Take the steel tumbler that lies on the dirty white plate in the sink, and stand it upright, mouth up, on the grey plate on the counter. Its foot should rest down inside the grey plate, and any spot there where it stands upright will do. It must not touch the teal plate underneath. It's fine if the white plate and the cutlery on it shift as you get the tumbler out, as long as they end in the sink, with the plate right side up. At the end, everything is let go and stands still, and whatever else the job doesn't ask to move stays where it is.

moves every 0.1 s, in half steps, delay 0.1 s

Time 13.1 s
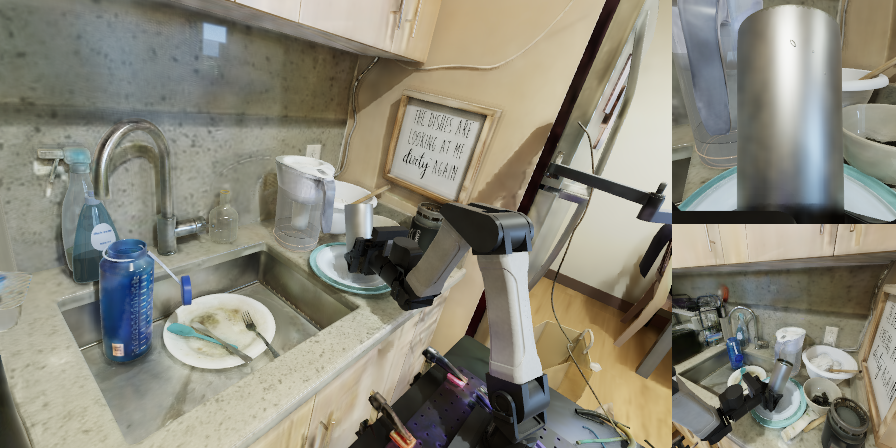C523 R533612460455499589589501545069

R486470533521498509490
R489476528518498505490
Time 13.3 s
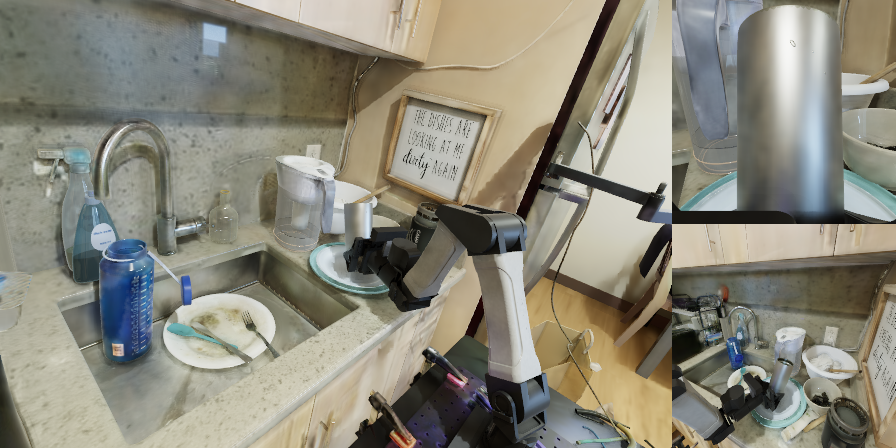C523 R533612462455496589589501545069

R491480525516498504490
R492486523514498504490
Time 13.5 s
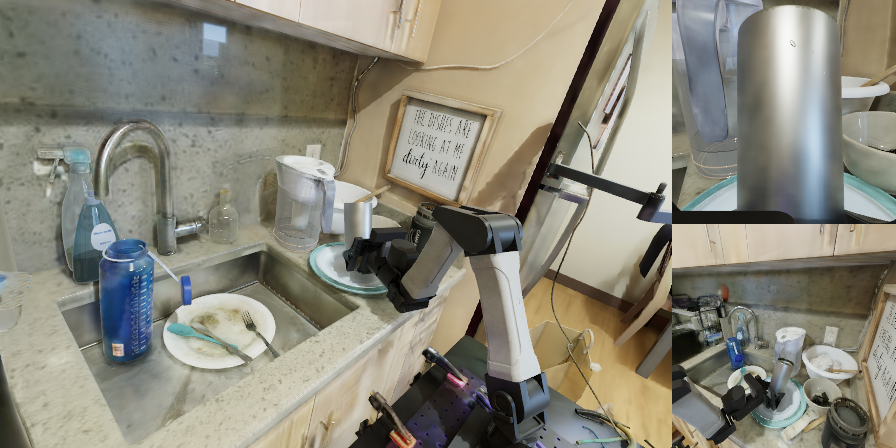C523 R532611463455494589589501545069

R491492521511498503490
R493498519511498501490
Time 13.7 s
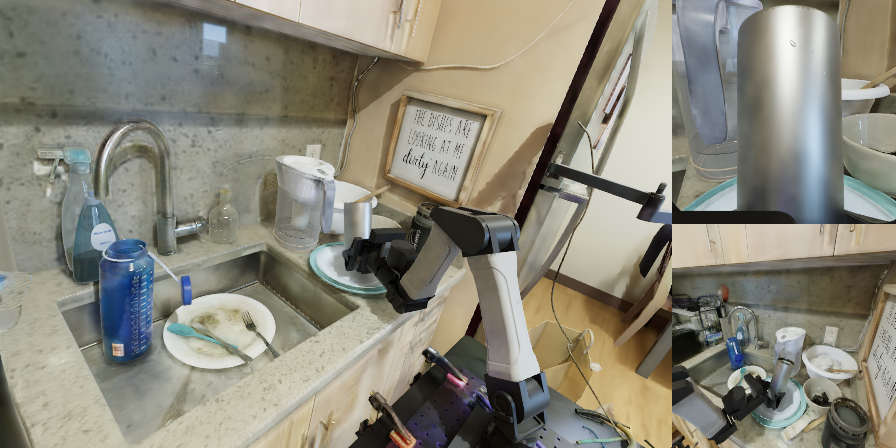C523 R532611463455492589589501545069

R494498516509498502490
R494498516506498500490
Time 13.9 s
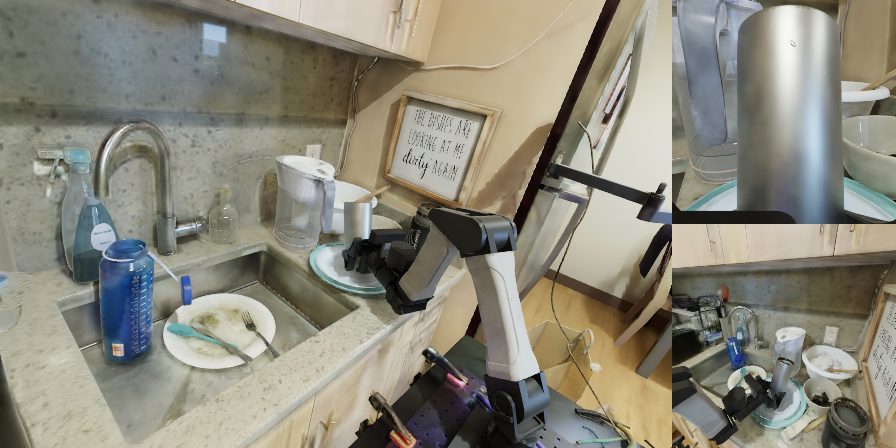C523 R532611464455490589589501545069

R496498514
R496500514
